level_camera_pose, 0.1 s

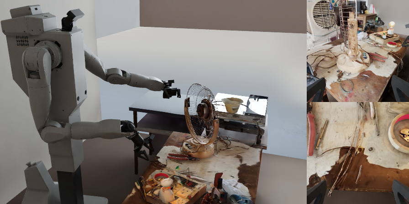R -21 928 1625, 62 78 -9, -35 16 -92, 89. L 158 759 2189, 30 11 -95, -95 -1 -30, 89. Base. Head 5 46. Camera 1019, 0 34 94, 100 0 0
R495732656562578491465516408089 L539690797530511405405499470089 B500500500 E500500

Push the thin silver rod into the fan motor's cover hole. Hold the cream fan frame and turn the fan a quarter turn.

R495732656562578491466516408089 B507492503
